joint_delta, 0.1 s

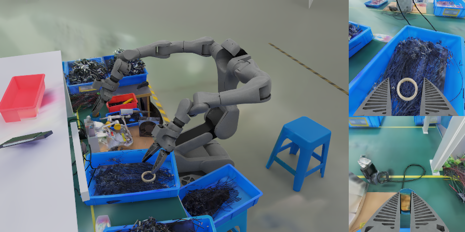R joints 7 -18 -85 -43 120 -51 -42, 810 -146 78, 59 -1 -81, -1 -100 0, 24. L joints -63 76 156 -107 -128 28 39, 632 436 95, 64 13 -76, 21 -98 0, 81. Camera 886 1480 1111, -28 -77 -56, -94 34 0

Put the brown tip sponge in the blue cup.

R485498494494490515507498 L500500500500500500500501
